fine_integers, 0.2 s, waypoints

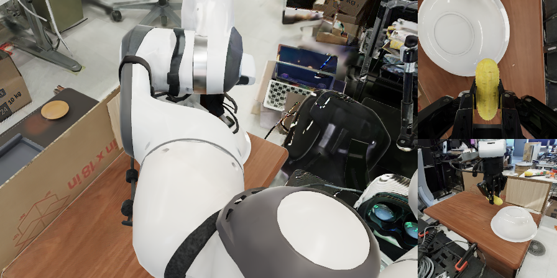R 508 -108 126, 3 -2 -100, -98 19 -4, 27. Camera 151 407 790, 38 -56 -73, -83 -56 0
50777,-10775,12628,-19923,24109,-553,2707

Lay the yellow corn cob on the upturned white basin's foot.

52540,-13120,12548,-20801,23597,-20,13
